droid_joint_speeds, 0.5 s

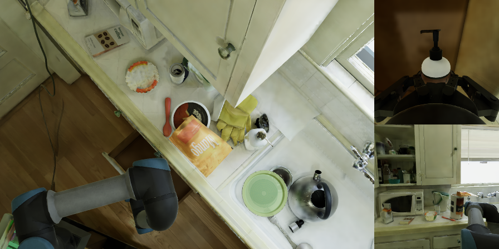R joints -230 0 107 -190 -77 62, 387 -172 -461, 10 23 -97, -92 39 0, 63. Camera 367 -368 1535, 16 7 -98, 41 -91 0

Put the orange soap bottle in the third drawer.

[0.00, 0.00, 0.00, 0.00, 0.00, 0.00, 0.73]
